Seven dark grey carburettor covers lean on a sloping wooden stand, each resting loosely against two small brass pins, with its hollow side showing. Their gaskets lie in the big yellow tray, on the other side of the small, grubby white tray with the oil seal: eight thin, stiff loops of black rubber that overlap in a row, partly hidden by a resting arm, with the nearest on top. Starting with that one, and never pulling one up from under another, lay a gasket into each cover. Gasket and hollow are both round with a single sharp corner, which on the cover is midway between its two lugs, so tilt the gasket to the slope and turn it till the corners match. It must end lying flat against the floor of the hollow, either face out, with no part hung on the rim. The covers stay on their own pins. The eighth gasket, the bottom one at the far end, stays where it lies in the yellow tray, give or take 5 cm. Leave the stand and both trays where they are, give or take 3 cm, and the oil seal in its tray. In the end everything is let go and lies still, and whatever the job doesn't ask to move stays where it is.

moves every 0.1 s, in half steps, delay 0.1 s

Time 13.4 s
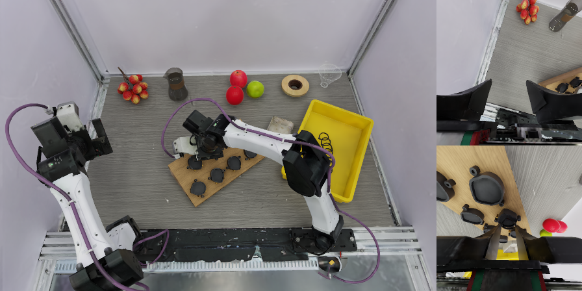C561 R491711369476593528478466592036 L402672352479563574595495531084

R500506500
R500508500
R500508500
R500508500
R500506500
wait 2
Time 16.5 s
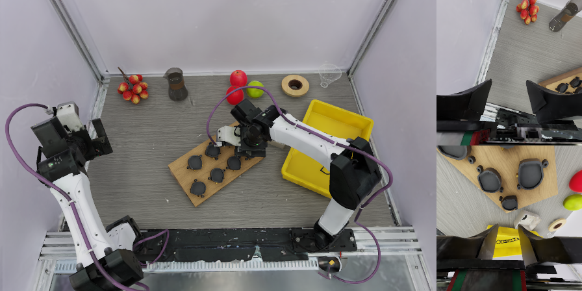C561 R532704368487596526500474597050 L402672352479563574595495531084

R670508463484514491500
R668516464484512491500
R666522463484512491500
R663534464484510491500
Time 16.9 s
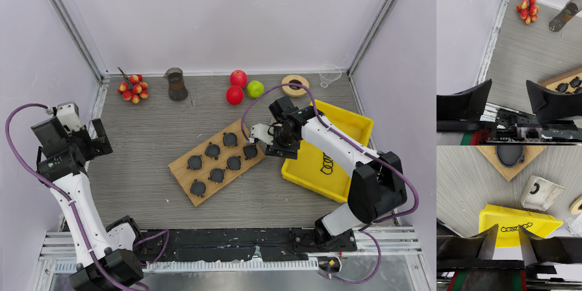C561 R560706366494597522514479597050 L402672352479563574595495531084

R659540463484508491500
R638552468485506494500
R619558476490504494500
R584564485495500497500
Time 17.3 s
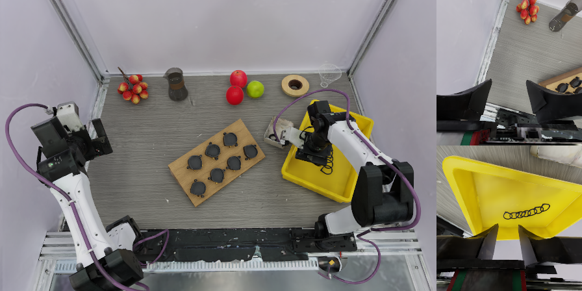C561 R586712361501599514527486595050 L402672352479563574595495531084

R562568492497498498500
R538566498
R522562501497496498500
R510546503
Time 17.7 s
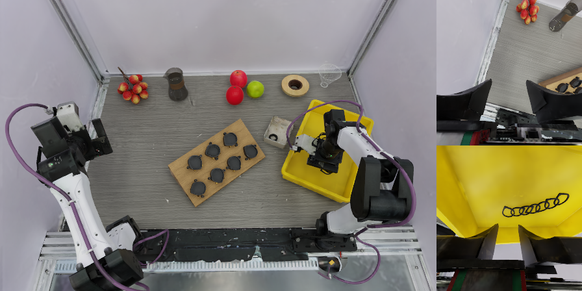C561 R596721359503599512530487595050 L402672352479563574595495531084

R503534502
R503522499
R503514495497494501500
R502512492496494500500
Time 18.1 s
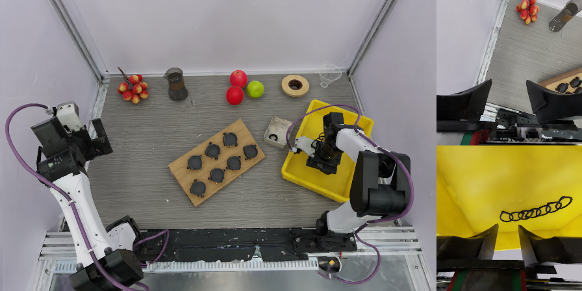C561 R597725361504599514530486594050 L402672352479563574595495531084

R502512488496494500500
R501512487495496502500
R502512485493496501500
R501508487495496502500
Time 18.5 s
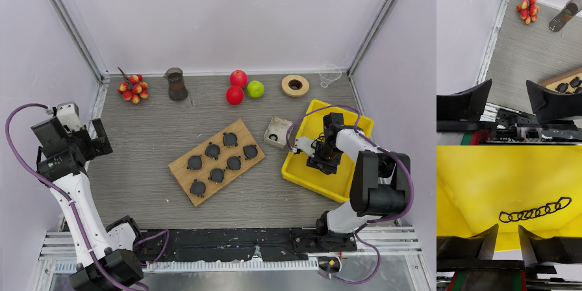C561 R597726361504599514529485595050 L402672352479563574595495531084

R499506490
R498504492
R498502495
R498500496
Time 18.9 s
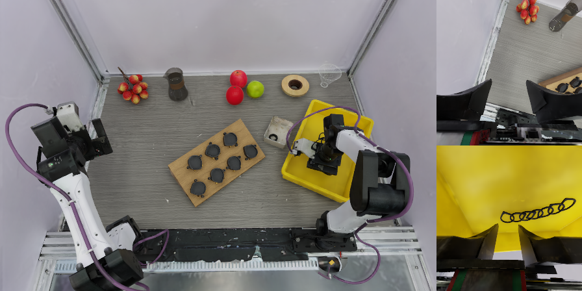C561 R597727360504599513528487595050 L402672352479563574595495531084

R498500496
R498500496
hold
hold
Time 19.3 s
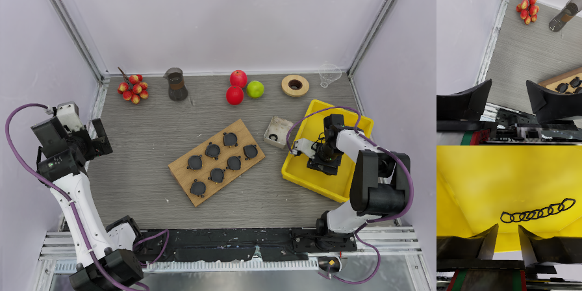C561 R597727360503599513527487595050 L402672352479563574595495531084

hold
R500508500497500501500
R500514500495500502500
R500520500492500502500
R502520501492500502500
R502514505
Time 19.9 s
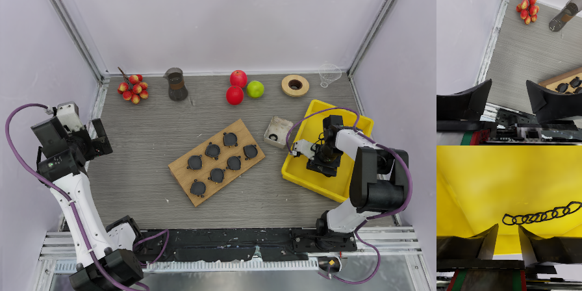C561 R597729358502600509528491596050 L402672352479563574595495531084

R501510510
R501510514
R501508514
R500506512
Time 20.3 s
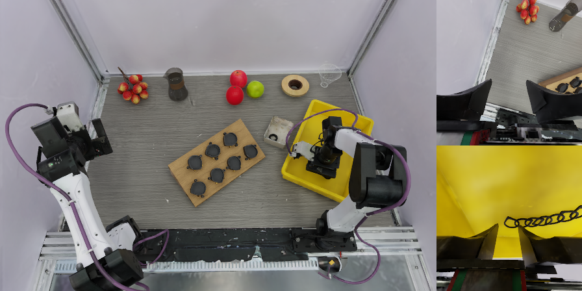C561 R597731358501600506528494596050 L402672352479563574595495531084

R501504510
R501502510
R501502510
R501502510
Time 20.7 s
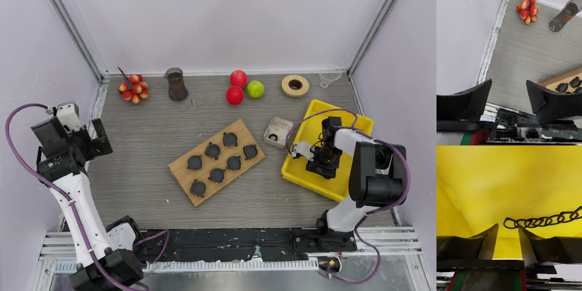C561 R597732358501600506528494596050 L402672352479563574595495531084

R501502510
R502502505
hold
hold
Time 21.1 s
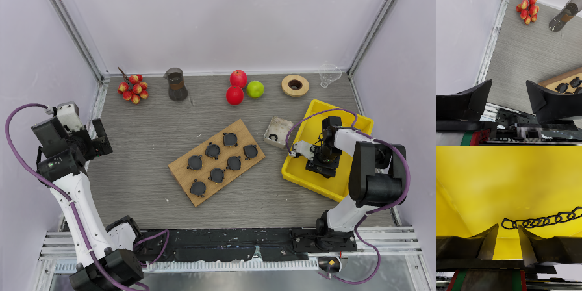C561 R597732359501600507528493596050 L402672352479563574595495531084

hold
hold
R498500499500500500480
R498500499500500500480
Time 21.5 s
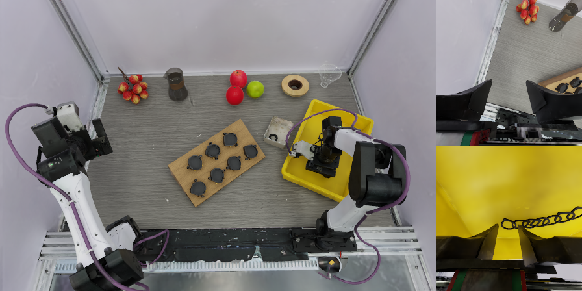C561 R597732359501600507528492596048 L402672352479563574595495531084

R498500499500500500485
R500500500500500500494
R500500500500500500494
R500500500500500500494
R500500500500500500504
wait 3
R496480500
R493462501502496501500
R475426507503486502500
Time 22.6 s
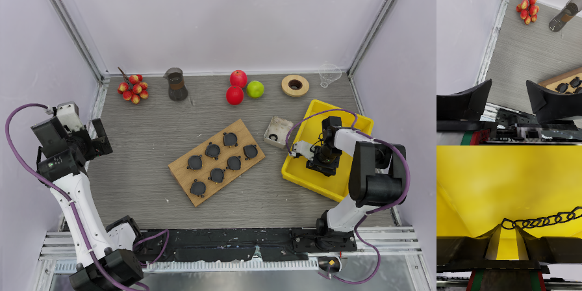C561 R597732359501600507528493596037 L402672352479563574595495531084

R462392515507478504500
R421370531512468507500
R387368530514460508500
R355392524509458508500
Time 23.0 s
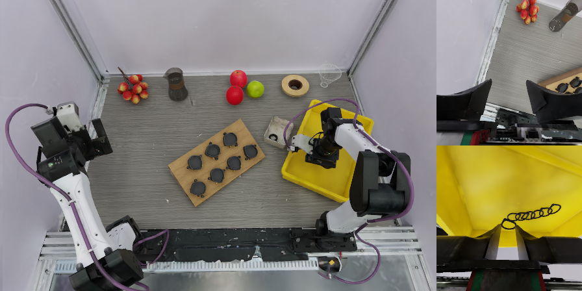C561 R591719363499599513518488598037 L402672352479563574595495531084

R344412520507458508500
R342430523509464508500
R341444529509468508500
R338462535510470506500
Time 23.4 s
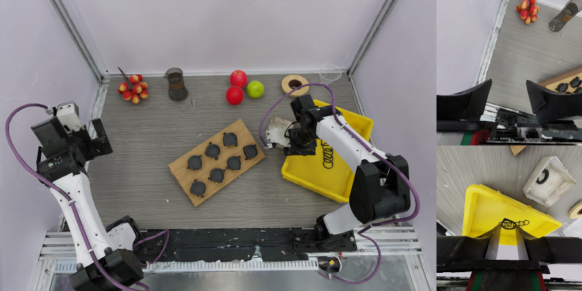C561 R566706368491598518491482598037 L402672352479563574595495531084

R336472538511470504500
R334478542516470504500
R335480549520470505500
R343484554525472505500
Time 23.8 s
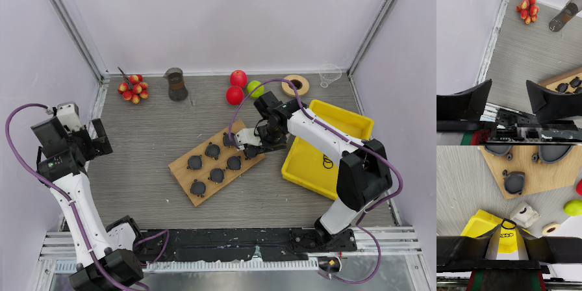C561 R540705372486597517471479593037 L402672352478563574595495531084

R354488555527474506500
R376492552525480505500
R392492549524482507500
R414492543520486505500
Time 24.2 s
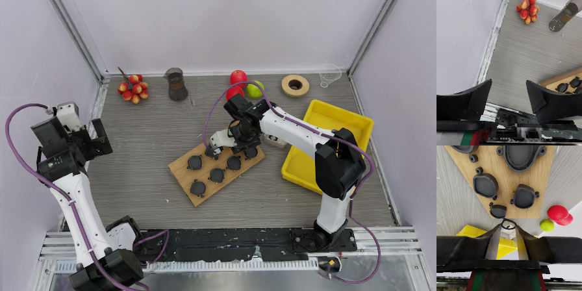C561 R519707377482596521458473587037 L402672352478563574595495531084

R428492538519488504500
R448492530516492504500
R460492526514496503500
R472486521513498505500
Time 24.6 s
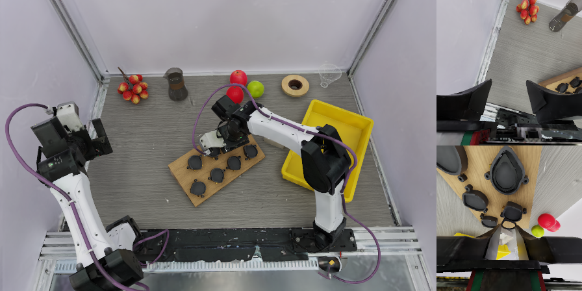C561 R511710380480595523453470583037 L402672352478563574595495531084

R478482519511500504500
R479480516511500504500
R480480514510500503500
R482480515510500503500
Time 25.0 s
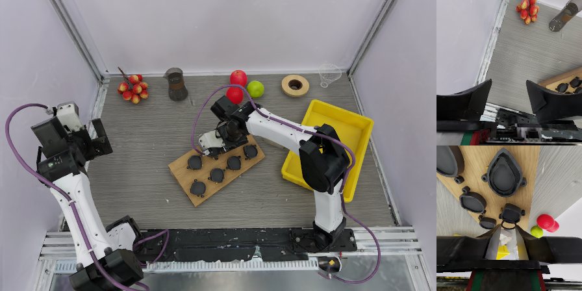C561 R510710381480595524453469583037 L402672352478563574595495531084

R480480514510500503500
R483482513510500503500
R490488510507500504500
R497494505
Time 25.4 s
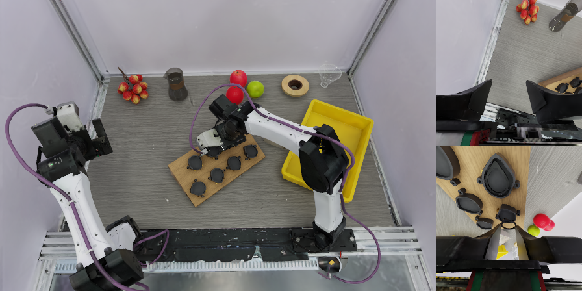C561 R508708382478594527453465581037 L402672352478563574595495531084

hold
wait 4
R501506498
R501512498
R500518496498504499500
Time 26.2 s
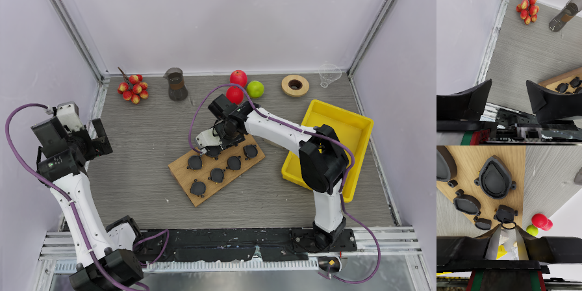C561 R507708382477593529454464581037 L402672352478563574595495531084

R501522494
R502526492
R503532490
R503530490
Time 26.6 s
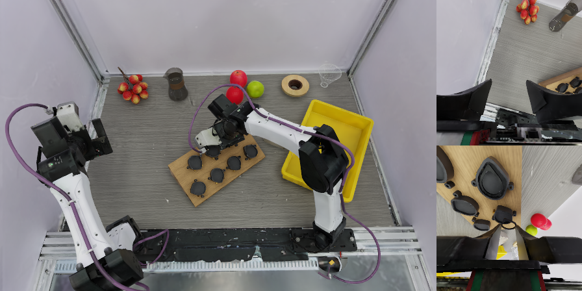C561 R507708383476592530454462581037 L402672352478563574595495531084

R503528490495502497500
R503524490
R503524490
R504524489495502497500
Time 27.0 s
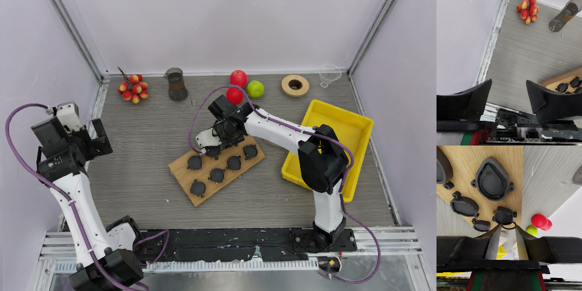C561 R507709383476592530454462581037 L402672352478563574595495531084

R504522489495502497500
R503520490
R501512494
R500506496
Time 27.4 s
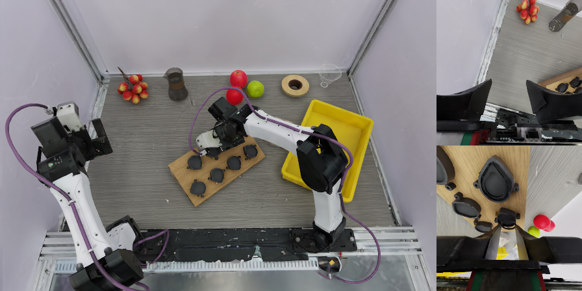C561 R507711382478593528455464582037 L402672352478563574595495531084

hold
hold
hold
hold
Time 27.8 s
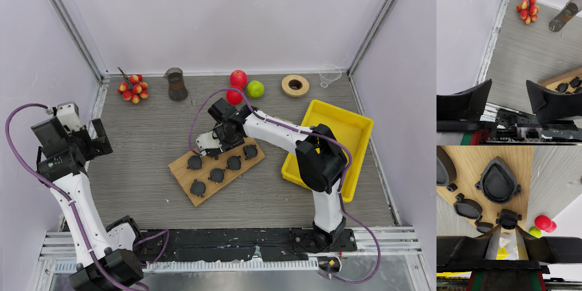C561 R507712382478593528455465582037 L402672352478563574595495531084

hold
hold
hold
R498498499
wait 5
R500498500500502500514
R500498500500502500514
R500498500500500500512
hold
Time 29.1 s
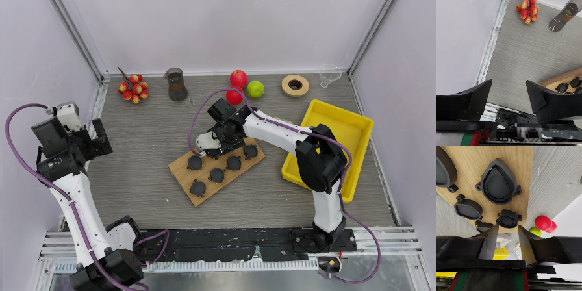C561 R507712382478593528455465582049 L402672352478563574595495531084

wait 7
R509488500499504502500
R521478500499506502500
R550468496493524505500
R578460491489542507500
R613454483482564511500
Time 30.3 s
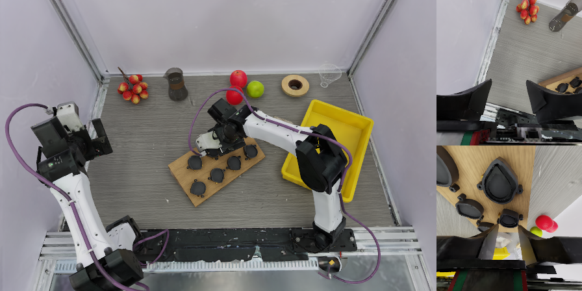C561 R509712381479594527457466584050 L402672352478563574595495531084

R637458477478578515500
R649472467473586515500
R649486460471588516500
R644496457471590516500
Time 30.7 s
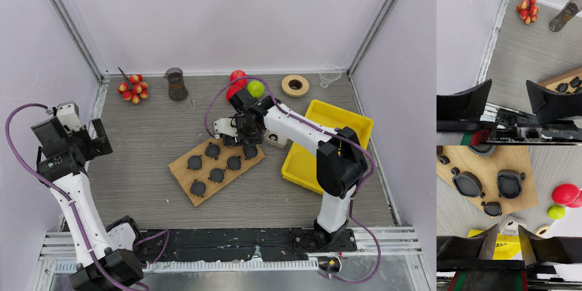C561 R528705381483595528491470595050 L402672352478563574595495531084

R640500455472590516500
R637504456475590516500
R637504456476590514500
R633508456478590515500
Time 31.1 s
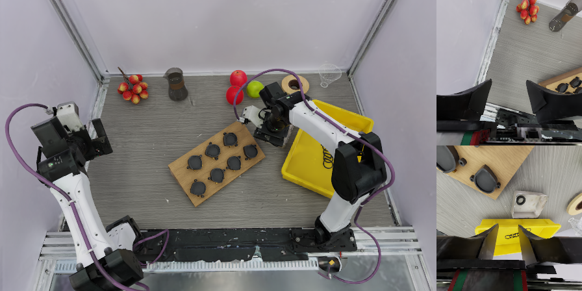C561 R550705378490597524535481592050 L402672352478563574595495531084

R630512457479590513500
R629520456481590512500
R626524456483590513500
R623534457486590513500
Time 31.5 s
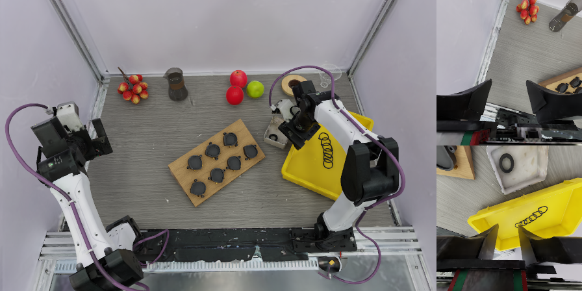C561 R572708374496598519572490568050 L402672352478563574595495531084

R618538461487590511500
R602546470492582509500
R587554480495576509500
R565564486496566507500
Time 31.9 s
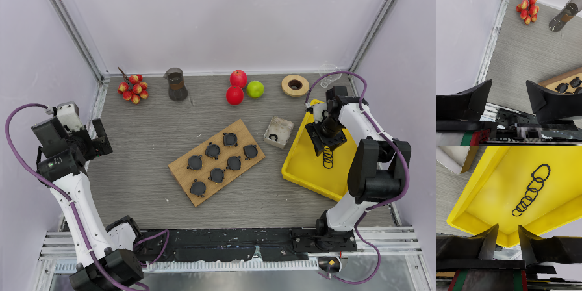C561 R592713368500599514595495531050 L402672352478563574595495531084

R549570491494558506500
R530566496497544505500
R519556499499532502500
R512542500502520501500
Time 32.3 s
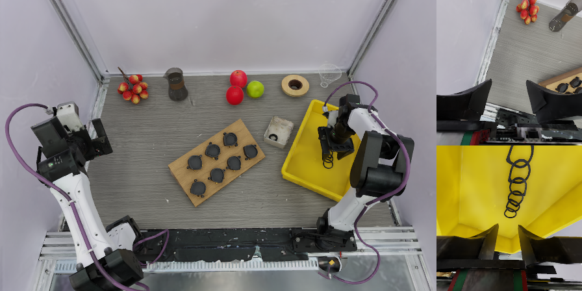C561 R599721367501599512600498506050 L402672352478563574595495531084

R509532500500514500500
R507524499500510500500
R506518497497508501500
R506516494497506501500
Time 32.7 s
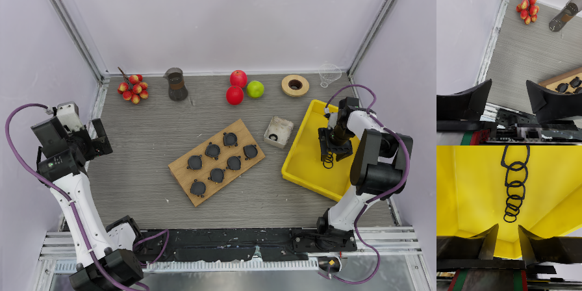C561 R599724368502599513600498501050 L402672352478563574595495531084

R505514491497506501500
R505514491496506502500
R506514490495506502500
R505512491495504502500
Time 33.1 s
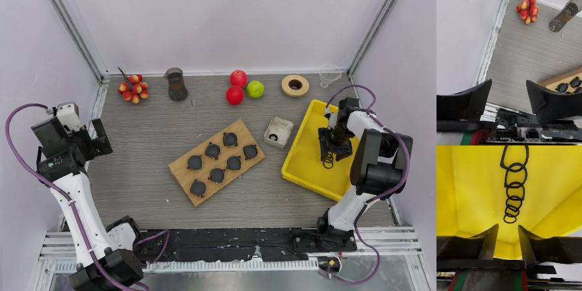C561 R599725368502599514600498500050 L402672352478563574595495531084

R504508493
R500504496
hold
hold
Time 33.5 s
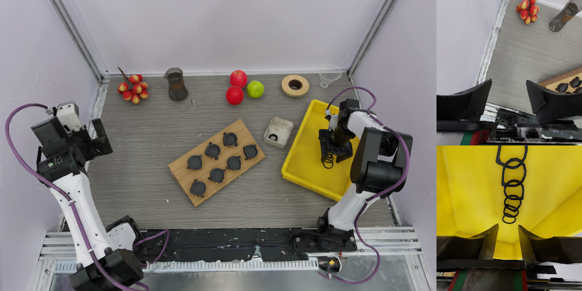C561 R600726367501599512600499499050 L402672352478563574595495531084

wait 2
R500508500
R500514500501498498500
R501520498
R500522500
R501518503
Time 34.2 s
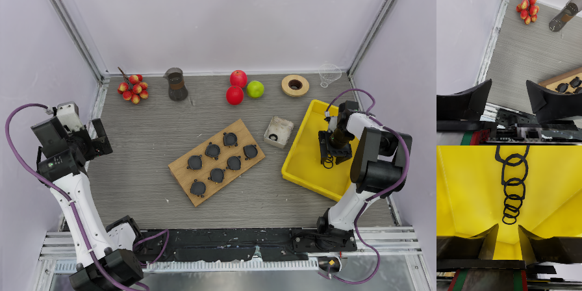C561 R600728366501599511600499499050 L402672352478563574595495531084

R502518505
R502518505
R502514505
R502508505
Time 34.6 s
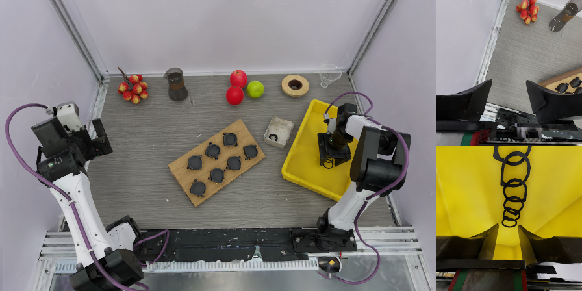C561 R599731366501599511600499499050 L402672352478563574595495531084

R502502505
R502500505
hold
hold
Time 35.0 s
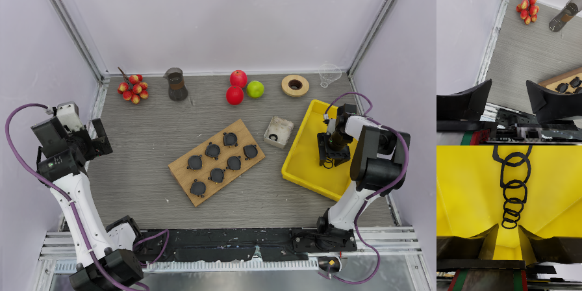C561 R600732366502599512600499499050 L402672352478563574595495531084

R501500503503498499480
R501500503503498499480
R499500502501498498485
R499500502501498498494
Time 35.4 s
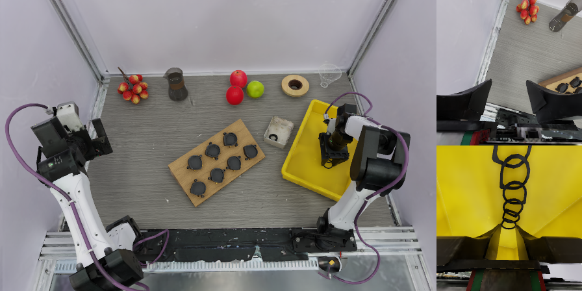C561 R600732366502599512600498499037 L402672352478563574595495531084

R500500500501498498494
R502500501501500498494
R503500499501500498504
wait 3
R500482500503498499500
R497464501502496501500
R483430502505486503500
R468396505506478506500
R428372514511468509500
R391364519515460511500
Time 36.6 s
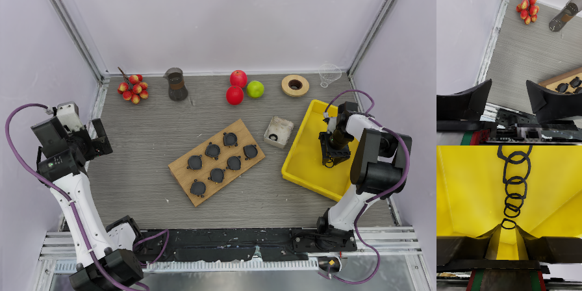C561 R599726366502599513600498503037 L402672352478563574595495531084

R352390510513454514500
R333416502509456517500
R329444502509460517500
R328458508511464518500
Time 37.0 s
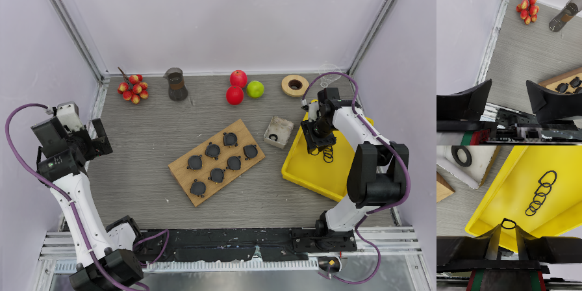C561 R579712370495598521596499528037 L402672352478563574595495531084

R327470513515466518500
R326478523520468518500
R335492531521472519500
R345502534521474516500
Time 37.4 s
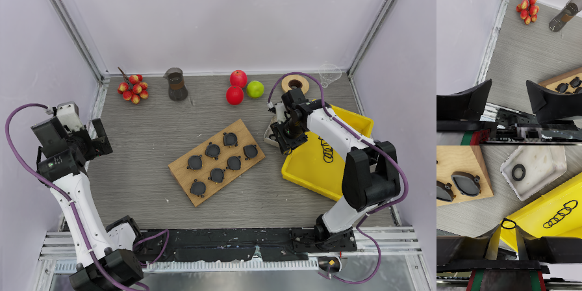C561 R554710370486596524587501549037 L402672352478563574595495531084

R370510535517480514500
R386508534518482513500
R411506535516488512500
R427504532516494512500
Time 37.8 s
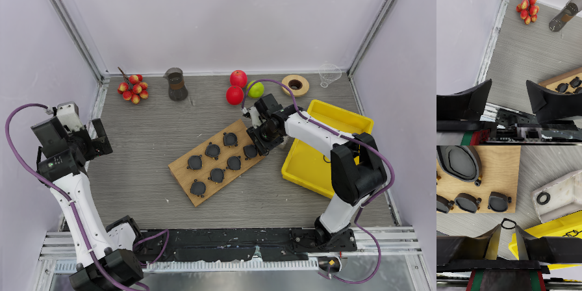C561 R536715371479594526579501561037 L402672352478563574595495531084

R447500530512498511500
R460498526508502509500
R473494519507502508500
R478492515503502506500
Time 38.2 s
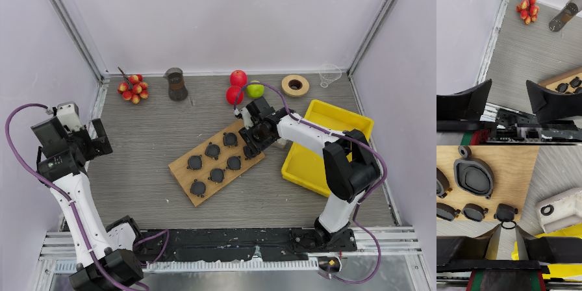C561 R530717373476593529578500563037 L402672352478563574595495531084

R480488512503502506500
R481488510503502506500
R482488508503502506500
R482488508
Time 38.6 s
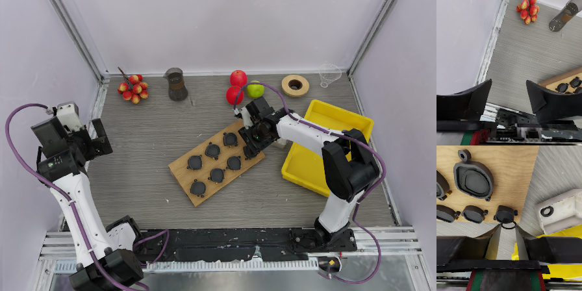C561 R530718374476592530578500563037 L402672352478563574595495531084

R484490507
R487490507
R492492507
R495496504
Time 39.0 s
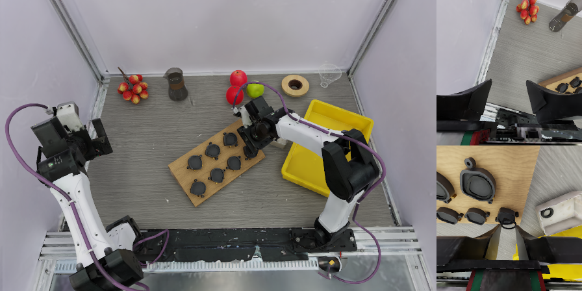C561 R528717375475592531578501562037 L402672352478563574595495531084

hold
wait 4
R498506496
R494512494
R492516493
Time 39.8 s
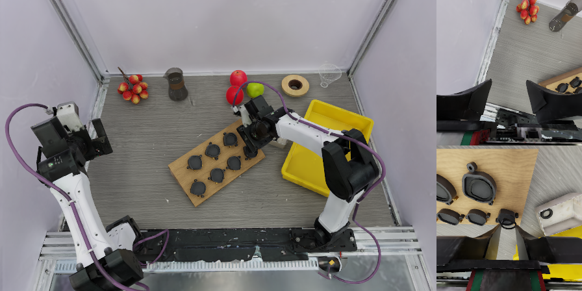C561 R528716375474591532579501562037 L402672352478563574595495531084

R494522490
R499522490
R504526489
R509530489
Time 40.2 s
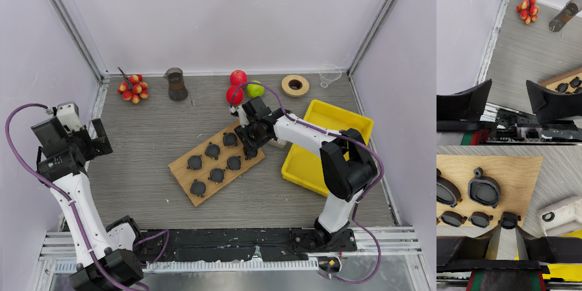C561 R525717375473590533578501563037 L402672352478563574595495531084

R510530487496500495500
R510524487496500495500
R511520488
R511516488
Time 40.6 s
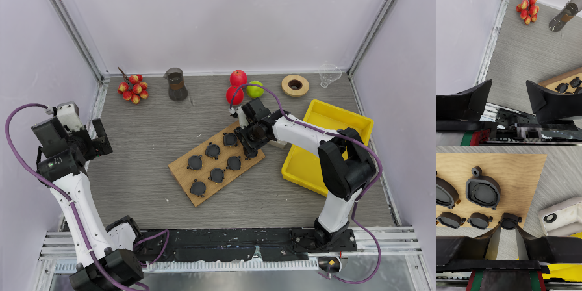C561 R525719375473591532578501563037 L402672352478563574595495531084

R511516488
R512516486
R511514488
R508508493
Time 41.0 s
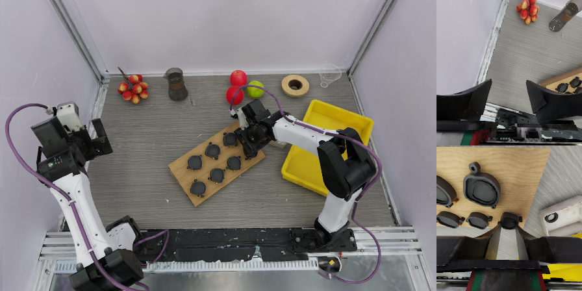C561 R526720374473591531578501563037 L402672352478563574595495531084

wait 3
R503498502
R505498503
R505498503
R505498503
R505498503
R503498502
hold
hold
R502498501
R503498502
hold
hold
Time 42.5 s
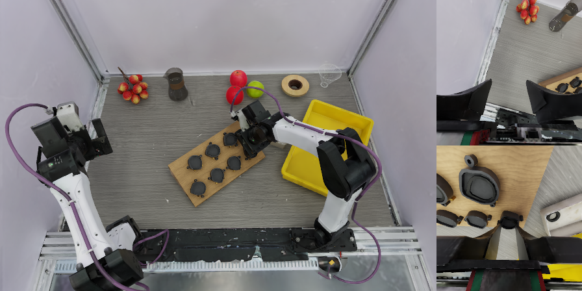C561 R526721374474592531578501563037 L402672352478563574595495531084

hold
hold
hold
hold
hold
